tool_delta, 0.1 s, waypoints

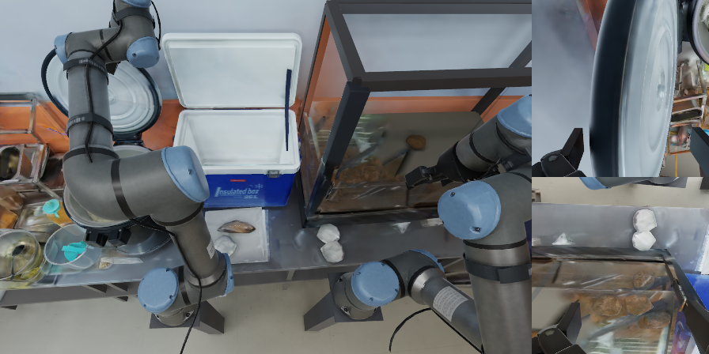R 414 606 366, -2 98 18, -99 0 -13, 87. L -480 574 805, -56 79 24, -15 18 -97, 88. Camera 1234, 1 84 54, 100 -2 0

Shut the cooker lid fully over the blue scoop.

R500501500500500498499 L500522490503497495500
